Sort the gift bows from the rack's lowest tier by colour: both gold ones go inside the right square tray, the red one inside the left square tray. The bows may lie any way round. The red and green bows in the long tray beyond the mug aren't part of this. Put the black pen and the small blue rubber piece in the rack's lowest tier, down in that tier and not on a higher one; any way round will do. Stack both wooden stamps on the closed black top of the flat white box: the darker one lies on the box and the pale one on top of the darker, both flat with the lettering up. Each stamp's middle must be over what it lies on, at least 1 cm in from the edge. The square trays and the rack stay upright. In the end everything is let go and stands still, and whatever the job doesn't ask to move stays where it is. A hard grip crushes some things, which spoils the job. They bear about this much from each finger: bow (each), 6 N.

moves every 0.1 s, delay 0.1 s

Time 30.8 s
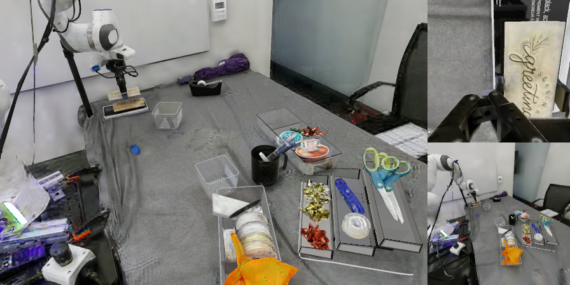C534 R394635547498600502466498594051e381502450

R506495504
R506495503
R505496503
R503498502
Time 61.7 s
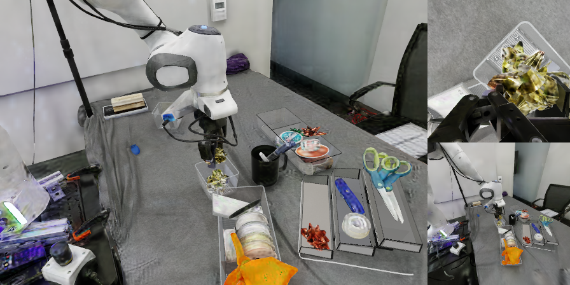C534 R494627415500600501537499593052e404486406

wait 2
R500507500
R501512501
R503524501
R505535502
R507538503
R509537504
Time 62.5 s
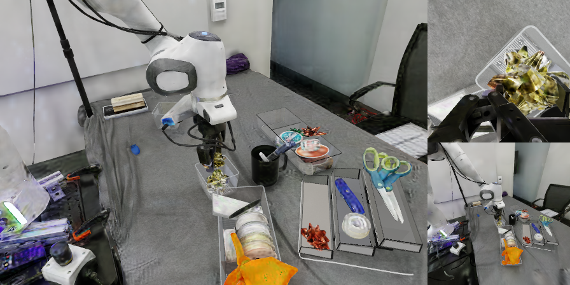C534 R492631414499600500538501593052e406487407

R510531504
R512526504
R510518504
R508512504
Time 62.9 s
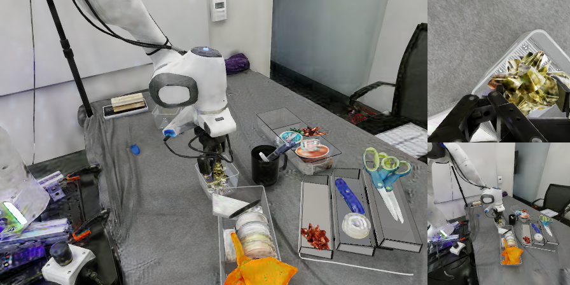C534 R492639414498600499538502592052e411491409

R508508504502498499512
R508506504502498498512
R508505504502499498509
R508505504
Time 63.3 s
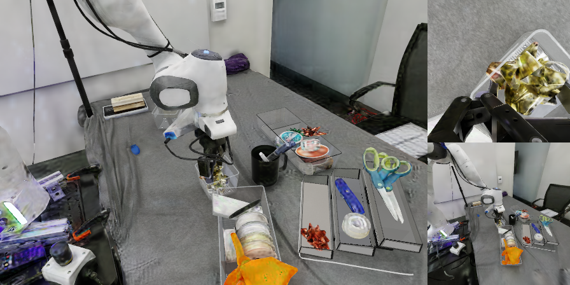C534 R492640414498600499538502593064e412492409

R507506504
R506506503
R505505502
R503503501
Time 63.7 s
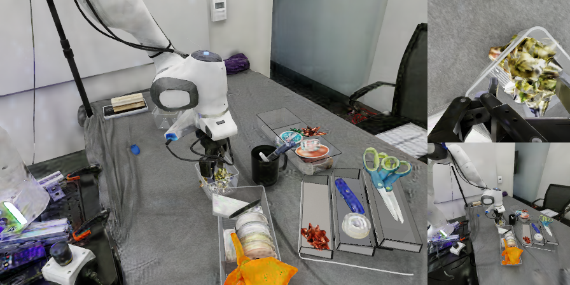C534 R493641414500600500538500593064e412492410

R502501501
hold
R498492500
R496486499
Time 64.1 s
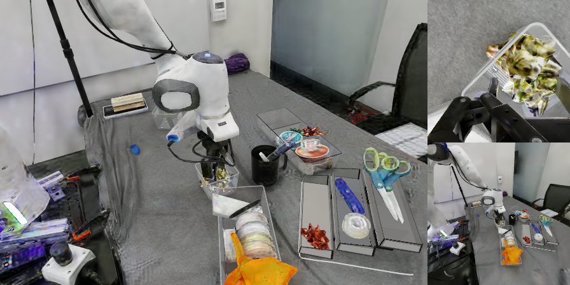C534 R494642415500600500537500593064e413493410

R496473498
R495460497
R501452477500499501500
R506448458
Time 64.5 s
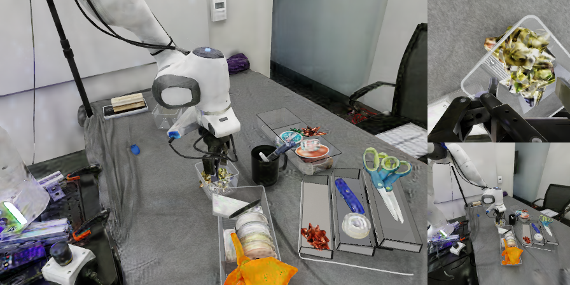C534 R496637414502600501537498593064e412491408

R519456440499498503500
R531465430499497503500
R545477430499496503500
R555488435498495503500
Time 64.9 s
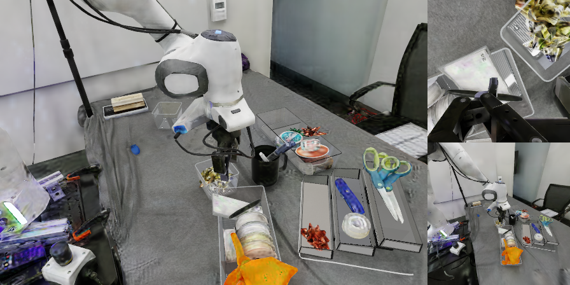C534 R504625398502600502536497593064e410489402

R565501444498495503500
R572512452498495503500
R577523460498495503500
R581530464499495503500
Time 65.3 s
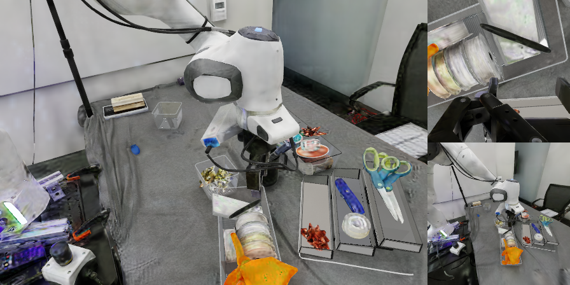C534 R522622379502600501532498595064e420496397

R577532469499496503500
R572531472499496503500
R556523479499497503500
R543514486
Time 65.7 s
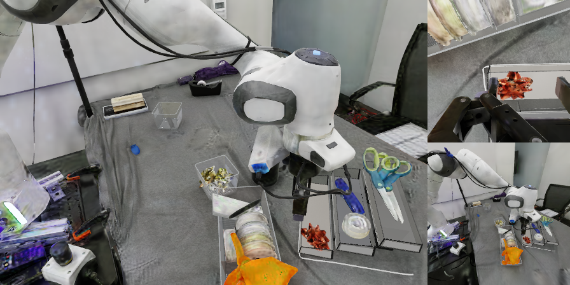C534 R543630369501600501528499596064e434515393

R527506494
R516500500
R507497503
R503496505
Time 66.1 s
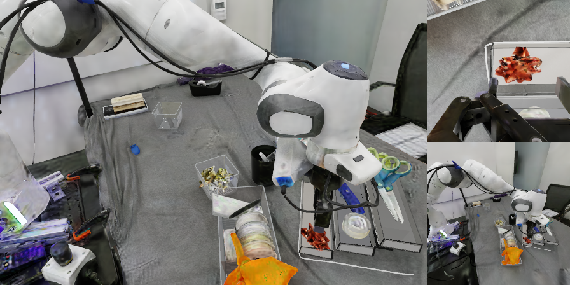C534 R551633365501600500527499596064e440526389

R500497504
R498497504
R498498502
hold
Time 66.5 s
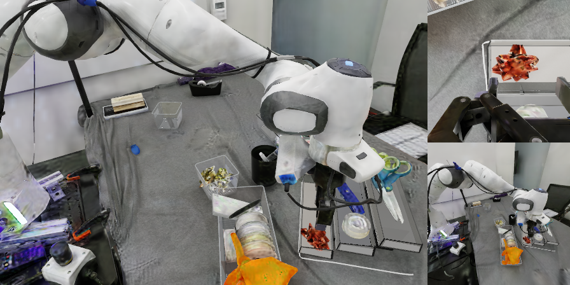C534 R552632366500600501526499596064e440527389

hold
hold
hold
hold
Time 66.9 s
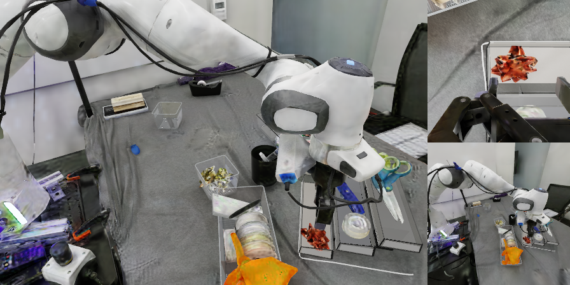C534 R552632366499600501526499596064e441527389

hold
hold
R501507499
R502514499
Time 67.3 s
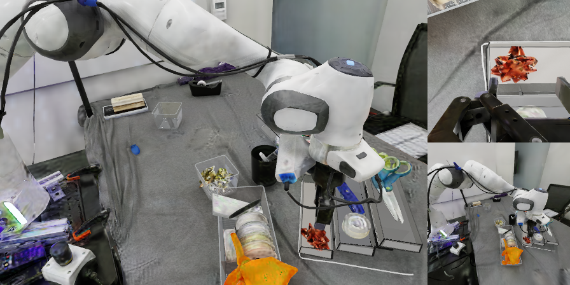C534 R552632367499600501527499596064e441528389

R504530498
R507544498
R508545497
R510541497
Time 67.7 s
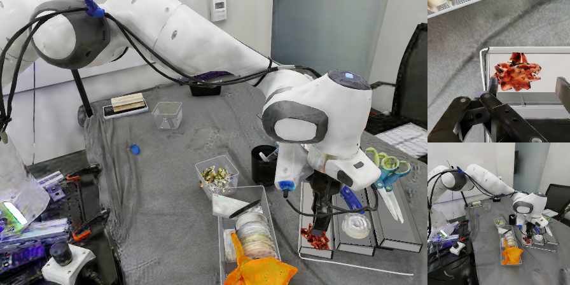C534 R551640367497600500527501596064e442532389

R510532497501501497500
R510523498501501496500
R508512499502501496500
R505505501502501497500
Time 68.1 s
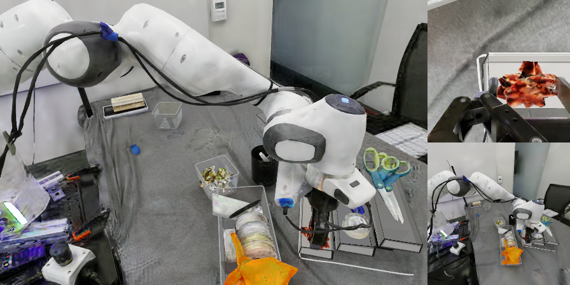C534 R551650366497600498527503596064e444540389

R503501501503501497500
R502500501503501497500
R502500501503501497488
R501500501503501497488
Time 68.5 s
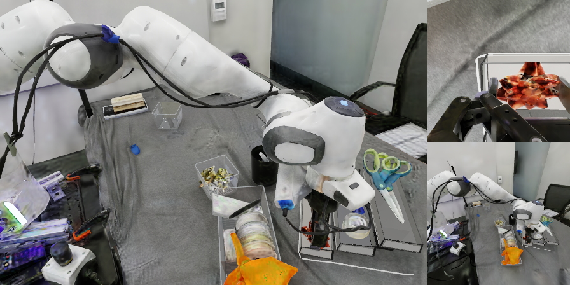C534 R551651366497600498527503596063e444540389

R501500502503501497491
R501500502503501497500
R500500502503500498500
R500501502503500498500
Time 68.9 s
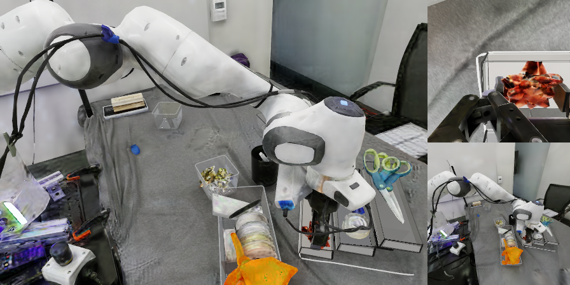C534 R552651366498600498527502596052e444540389

R499500502502500498500
R498499502
R498497502
R497496502
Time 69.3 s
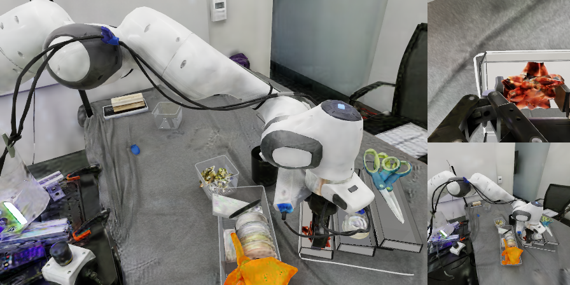C534 R552652366500600500528500596052e444540389

R494491502
R490487502
R491476502
R492466502
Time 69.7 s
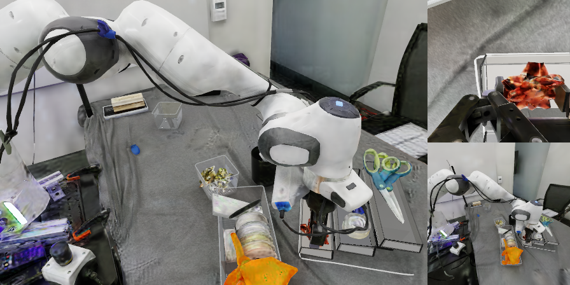C534 R551650366500600501527499596052e443536389

R486450505500499501500
R478438507499498501500
R456437515499495502500
R437440523498493503500
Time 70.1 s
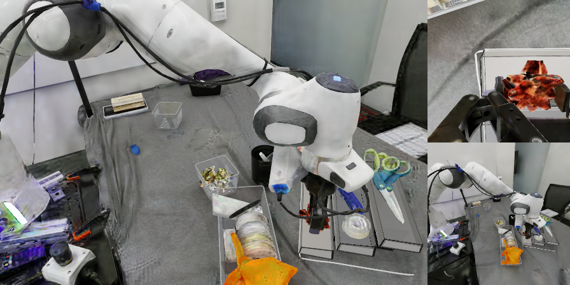C534 R549637369502600502526497597052e439524391

R421453534498491503500
R415464541497490502500
R413476547497489501500
R416483550497488501500
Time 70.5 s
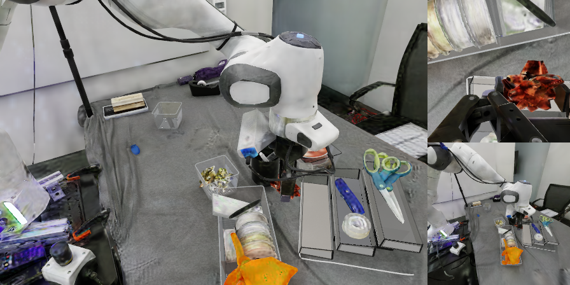C534 R531623381500600503517497599052e426503396

R422489553497487500500
R428491554497487499500
R436494556497486498500
R442496559498487498500
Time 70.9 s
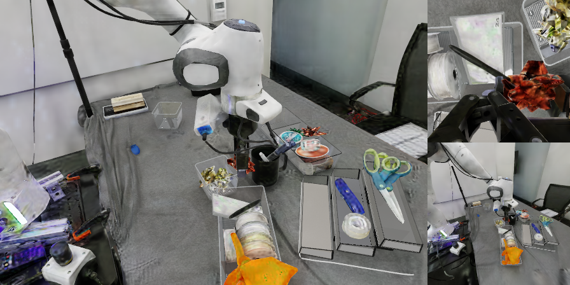C534 R508621401498600502501498600052e411489401

R448497562498487498500
R454498563498487498500
R459498565498488498500
R464499567498488497500
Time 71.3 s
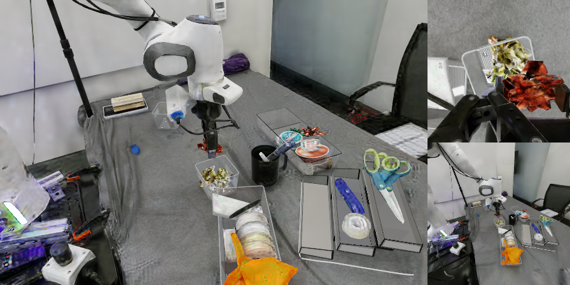C534 R488622423497600502483498599052e400483404

R468499568499488497500
R470499570499488497500
R473499571499488498500
R476499573498489498500
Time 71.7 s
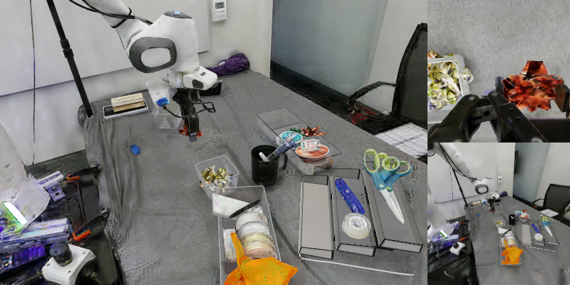C534 R473624447497600502467497594052e394481408

R478498575498490497500
R481498577498490497500
R483499580499491497500
R486501582499492498500
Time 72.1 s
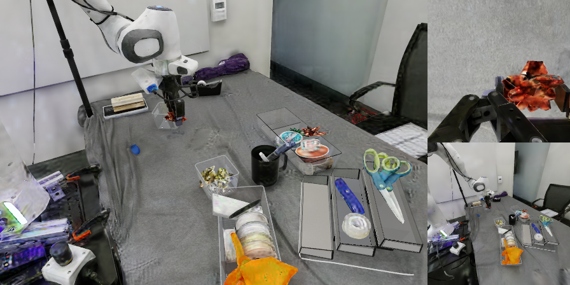C534 R459623470498600502453497588052e391482414

R487504583498493498500
R487507585497493499500
R489510579497495499500
R491513574497497500500
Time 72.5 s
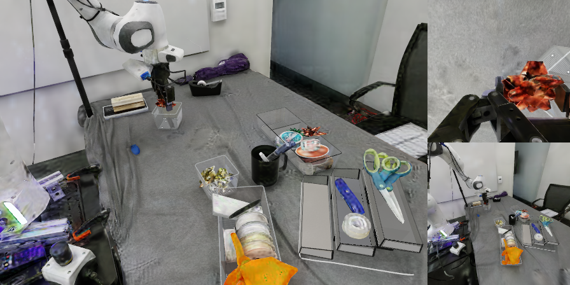C534 R448622494499600503442497582052e390484421

R500515556497500500500
R507515541496502499500
R515512524496503499500
R518508514496504499500
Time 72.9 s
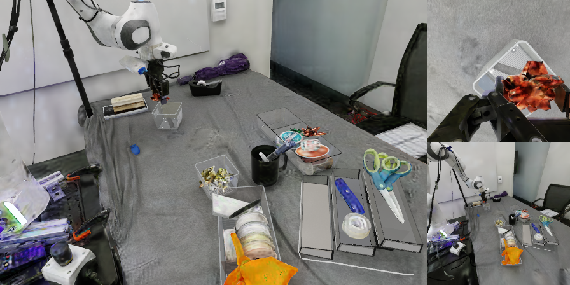C534 R441625510498600503438497579052e391488429

R519505508497504499500
R519503506497504499500
R518503505497504499500
R518503505497504499500
